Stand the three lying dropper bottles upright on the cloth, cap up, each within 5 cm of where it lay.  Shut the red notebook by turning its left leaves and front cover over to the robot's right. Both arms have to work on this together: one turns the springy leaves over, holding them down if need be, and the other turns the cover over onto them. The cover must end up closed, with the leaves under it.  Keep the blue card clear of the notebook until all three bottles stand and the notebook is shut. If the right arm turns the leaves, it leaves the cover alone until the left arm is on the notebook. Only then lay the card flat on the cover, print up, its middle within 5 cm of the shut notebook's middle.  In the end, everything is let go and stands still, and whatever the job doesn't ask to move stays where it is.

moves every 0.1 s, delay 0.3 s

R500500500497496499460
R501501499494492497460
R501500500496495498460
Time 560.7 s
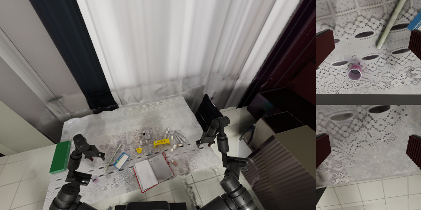C547 R592779387500600503600500507087e621747341 L369779359501600500600499506087e344752319

R501500500499498500480e507494501
Re507496499
R502501500
hold
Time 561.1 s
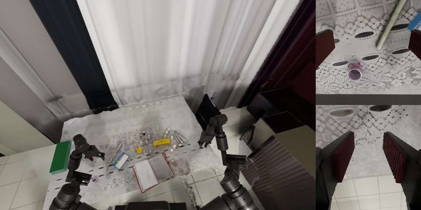C547 R592779387501600499599499513035e621745343 L369779359501600500600499506087e344752319

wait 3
R497501501e498500501
R488503502497499502500e490500505
R476507504494498504500e480501509
R464509506493497506500e471501512
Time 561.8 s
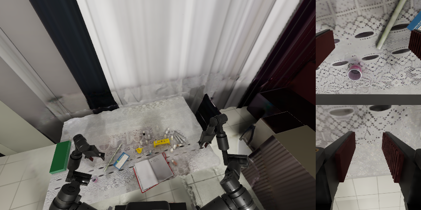C547 R592779386502600498599499514035e621744343 L369779359501600500600499506087e344752319

R452510505491495506500e462499514
R442511503489493506500e453496516
R436510499488490505500e448493516
R432508495488488503500e443488515
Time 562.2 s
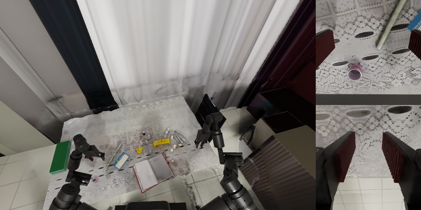C547 R581782388497599489598505517035e612744346 L369779359501600500600499506087e344752319

R430505489489486501500e440483513
R433503484489484498500e439479510
R439501480490482495500e439474507
R447497479493482493500e442472503
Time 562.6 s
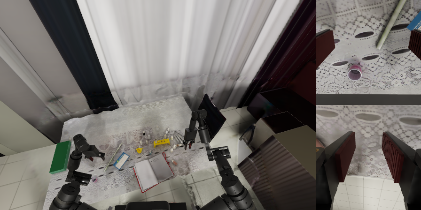C547 R555786386495596472594514530035e591740352 L369779359501600500600499506087e344752319

R457494479495482491500e447472499
R467492481497483490500e452472496
R475491484498485490500e459474494
R483492487499488491500e467478493
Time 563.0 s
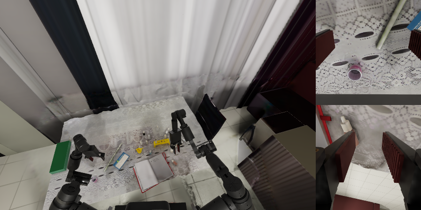C547 R532786377512591461585511551035e567730353 L369779359501600500600499506087e344752319

R490493491500491493500e477485494
R494496495500495496500e487492496
R497498498e496497499
hold
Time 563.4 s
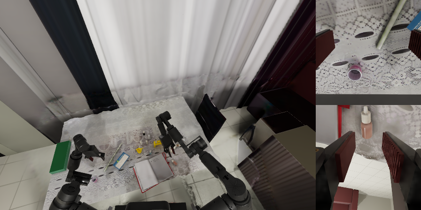C547 R524783371532587463574502567035e551720351 L369779359501600500600499506087e344752319

hold
hold
hold
R504512497e506514498
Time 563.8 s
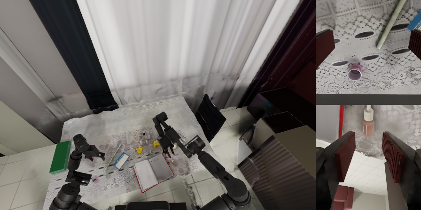C547 R523782370535586464572500569035e549718350 L369779359501600500600499506087e344752319

R513538488e518539492
R519556477e528556485
R517547477e525547484
R509522487e512522491
R503506497
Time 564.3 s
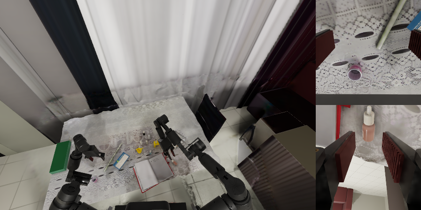C547 R525792367535587464572500570035e552725348 L369779359501600500600499506087e344752319

hold
hold
hold
hold
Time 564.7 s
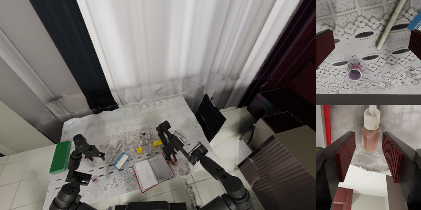C547 R529801362535586464571500570035e557736345 L369779359501600500600499506087e344752319

R500501500
R500502500
R501502500
R501502500
R500502500
R500503500
R501503500
R501502500
R500502501
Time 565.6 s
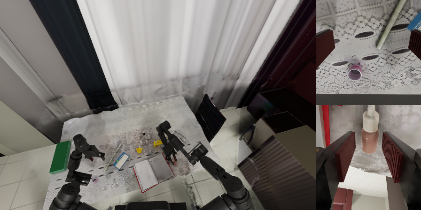C547 R529802362535587464572500570035e557736345 L369779359501600500600499506087e344752319

R500502500
R500502500
R500503500
R500503500
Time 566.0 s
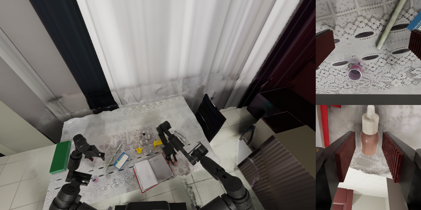C547 R529803362535587464572500570035e557736345 L369779359501600500600499506087e344752319

R500502500
R500502500
R500503500
R500503500
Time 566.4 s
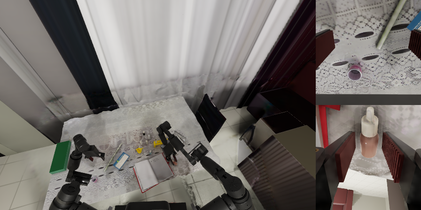C547 R529804363535587464572500569035e557736345 L369779359501600500600499506087e344752319

R500502499
R500502499
R501503500e505500502
R501503500e505499502
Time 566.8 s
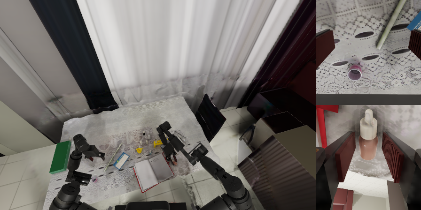C547 R529805363535587464572500569035e558737345 L369779359501600500600499506087e344752319

R500500500
hold
R500500500
R500499501
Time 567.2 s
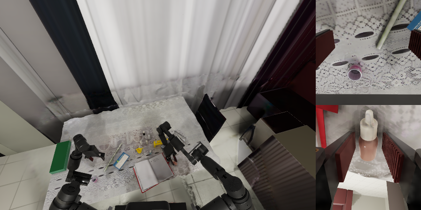C547 R529805363535587464572500570035e558736345 L369779359501600500600499506087e344752319

hold
hold
hold
R500500499500500500477
R500500499500500500477
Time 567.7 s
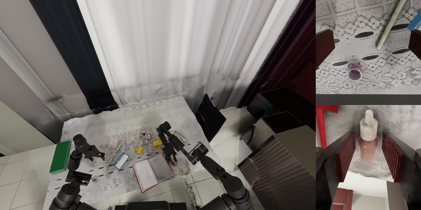C547 R529805363535587464572500570035e558736345 L369779359501600500600499506087e344752319

R500500500500500500485
R500500500500500500491
R500500500500500500491
R500500500500500500491
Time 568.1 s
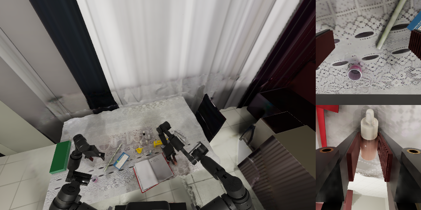C547 R529805363535587464572500570022e558736345 L369779359501600500600499506087e344752319

R499483502503501501490
R498465503506503502490
R498472503511505503490
R499487502516507504490
R500496501517507505490
R500497502517507505490
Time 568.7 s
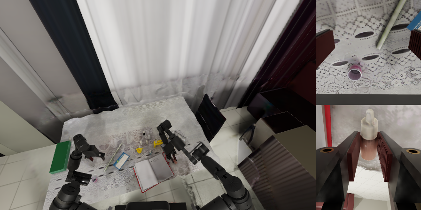C547 R529797363532590469574497567021e560737345 L369779359501600500600499506087e344752319

R500498501516507504490
R500499501516507504490e518516490
R500499501517507505490e520515491
R501499501517506505490
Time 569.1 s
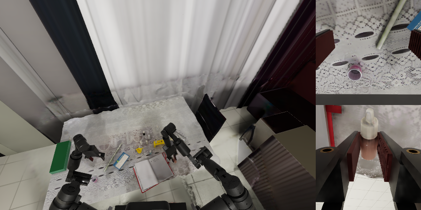C547 R528794364522597489582488556021e567746341 L369779359501600500600499506087e344752319

R501499501517507504490
R501500500517507504490
R500500500516507504490
R500500500516507504490e526498505
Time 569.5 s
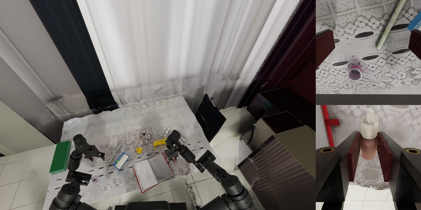C547 R528794365515598511589482542021e574753337 L369779359501600500600499506087e344752319

R500500500517507504490e544461544
R502500502517505503490
R505500502517503501490
R504497504517504501490e499443536
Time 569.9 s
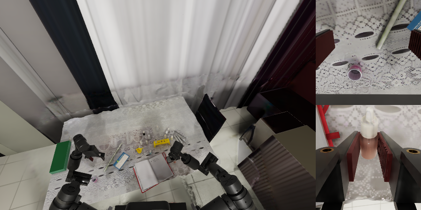C547 R527794364510594532596482523021e581753337 L369779359501600500600499506087e344752319

R504496505518504502490
R500496504518505503490
R499498502517506503490e476509493
R499499499516506503490
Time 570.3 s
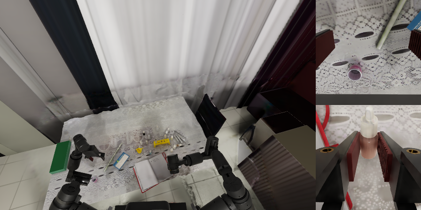C547 R528793366509584554598484508021e588732355 L369779359501600500600499506087e344752319

R499499499517506503490
R499500499517507504490
R499500499516507504490
R499499499517507504490e473511485
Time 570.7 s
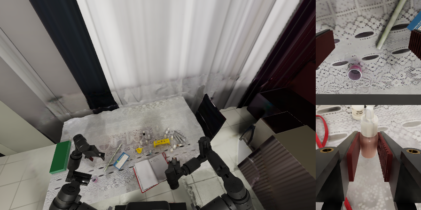C547 R529793367510568572599490495021e579733353 L369779359501600500600499506087e344752319

R499500499510504502490e482504492
hold
hold
hold
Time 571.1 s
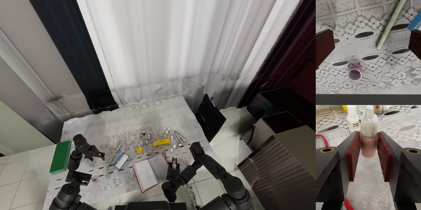C547 R529793366515551584599500483021e570738347 L369779359501600500600499506087e344752319

hold
R500506496e499504497
R500518487e497512489
R499521484e497514487
R499512491e499508493
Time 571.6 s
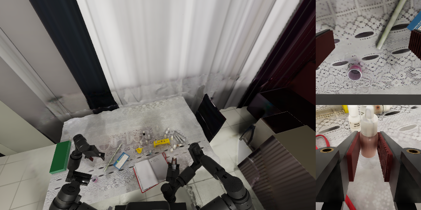C547 R528793366515550585598501482021e569739346 L369779359501600500600499506087e344752319

R500503497
hold
hold
hold
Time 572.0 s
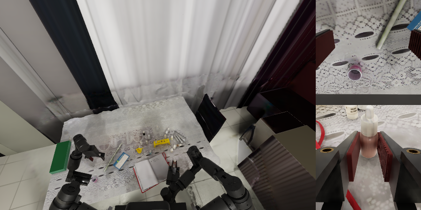C547 R529799362516550585598500482021e568742343 L369779359501600500600499506087e344752319

R499502500
R500502500
R500502500
R500503500
R500503500
R500502500
R500502500
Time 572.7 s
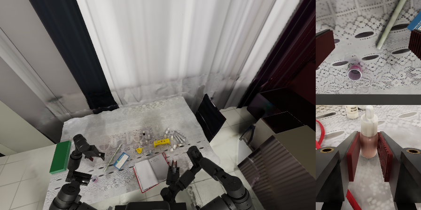C547 R529799362515550585598500482021e568743342 L369779359501600500600499506087e344752319

R500503500
R500503500
R500502500e498497502
R500502500e497496502
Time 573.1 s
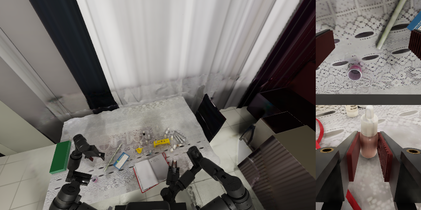C547 R529800362515550585598500482021e568743342 L369779359501600500600499506087e344752319

R499502500
R499503500
R500500500
R500500500
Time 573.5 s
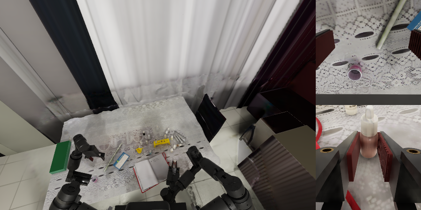C547 R529801363516550585598500482021e568742342 L369779359501600500600499506087e344752319

hold
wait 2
R500500500500500500514
R500500500500500500509
R500501500500500500507
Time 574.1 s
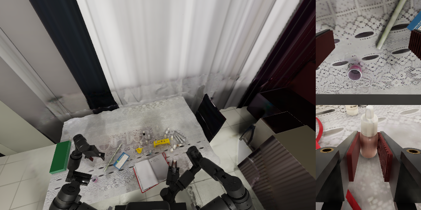C547 R529801363515549586598500482021e567742343 L369779359501600500600499506087e344752319

hold
hold
hold
hold
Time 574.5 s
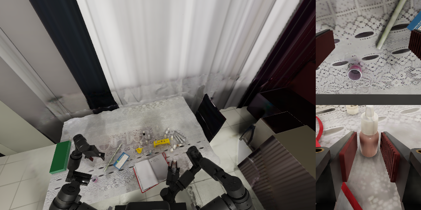C547 R529802363515550585598500482030e568742343 L369779359501600500600499506087e344752319

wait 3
R499482496492500502522
R498464492485500503522
R498455495483501504515
R498453497483501505500
R498457516490501504500e509441534
R499461535496499501500
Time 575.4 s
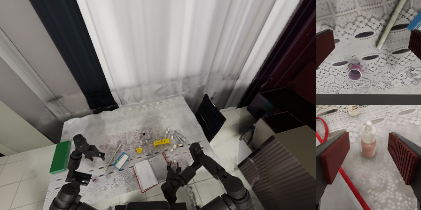C547 R528793360514562577598499483050e569736348 L369779359501600500600499506087e344752319

R500477525
R501492509
hold
hold
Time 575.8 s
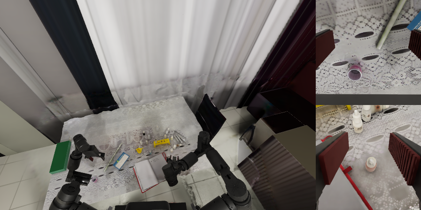C547 R528777367512572568598500482051e573719358 L369779359501600500600499506087e344752319

hold
R498500502500501500500e500500500
R495502507498503501500e501500500
R492505514495506502500e504501501
R488508521492509503500e505502501
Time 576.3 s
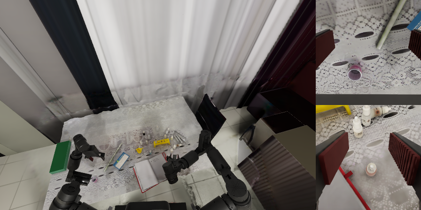C547 R528776368513572568598500482051e575717359 L369779359501600500600499506087e344752319

R487509529489513505500e507501501
R487509536487515507500e508501502
R487507542486516509500e510501502
R489506548485517512500e510501502
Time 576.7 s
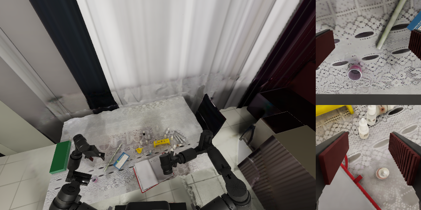C547 R523779374516579560596501473051e576717360 L369779359501600500600499506087e344752319

R492505553485517515500e512500502
R496504557485518517500e513499503
R501502559486518519500e512499503
R505499561489517521500e514499503
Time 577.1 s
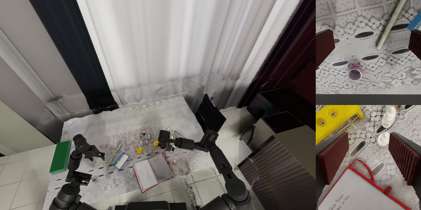C547 R516782392515592537588506452051e580717361 L369779359501600500600499506087e344752319

R510498559490517521500e514498503
R515498556492517520500e512498503
R517497551494515519500e511498502
R518498544496513517500e511498502
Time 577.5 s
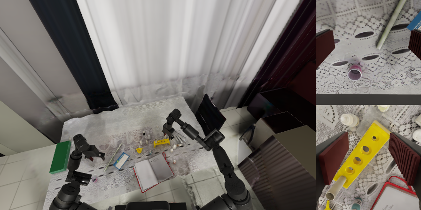C547 R515782417494598517571516431051e585717362 L369779359501600500600499506087e344752319

R517498535497511514500e509498501
R513499525498508510500e506498501
R508499515499505506500e503499501
R503499506e501499500
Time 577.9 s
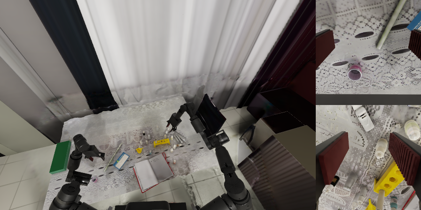C547 R521781437472595511551525417051e589716363 L369779359501600500600499506087e344752319

hold
hold
hold
hold
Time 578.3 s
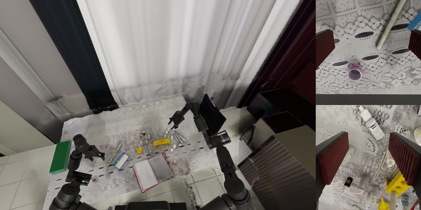C547 R523781442465593511544527414051e590716363 L369779359501600500600499506087e344752319

R497511504e494501500
R490536511e480504499
R484556510500498500500e469506497
R485552501e473505497
R492524497e487501499
R497506498
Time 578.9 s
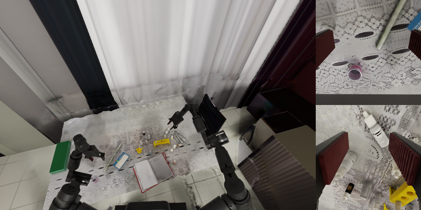C547 R522790446465593512544528415051e587716363 L369779359501600500600499506087e344752319

hold
hold
hold
hold
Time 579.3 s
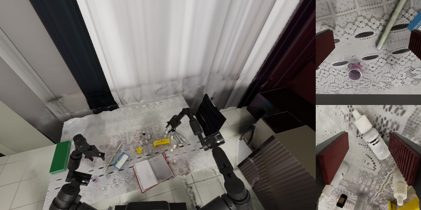C547 R518800446465593511545527415051e581718362 L369779359501600500600499506087e344752319

R500502500
R500503500
R499503500
R500502500
R500502500
R500503499
R500503499
R500502499
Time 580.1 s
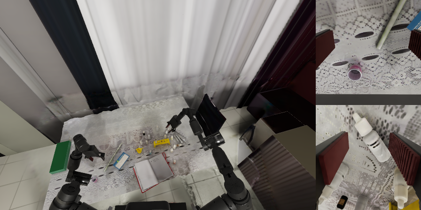C547 R519801446465593511545527415051e581718362 L369779359501600500600499506087e344752319

R500502500
R500503500e497497501
R500503500
R500502500
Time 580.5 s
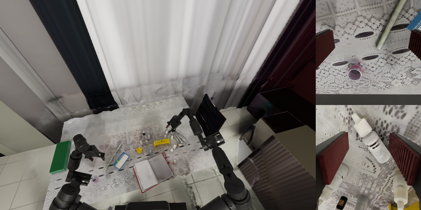C547 R519801446465593511545527415051e581719362 L369779359501600500600499506087e344752319

R499502500
R500502500
R500503499
R500503500
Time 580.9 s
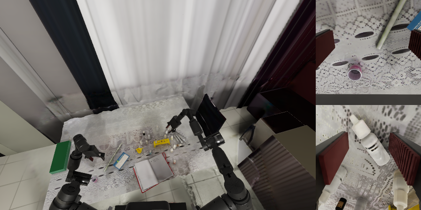C547 R519803446465593511545527415051e581719362 L369779359501600500600499506087e344752319

R500502500e496498501
R500502500
R500503499
R499502500
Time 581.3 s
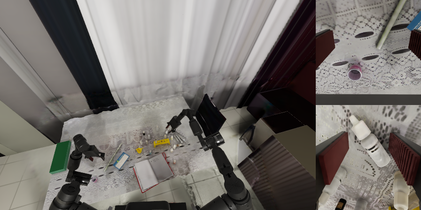C547 R519804446465593511545527415051e581719362 L369779359501600500600499506087e344752319

R500500500
hold
hold
R501499499
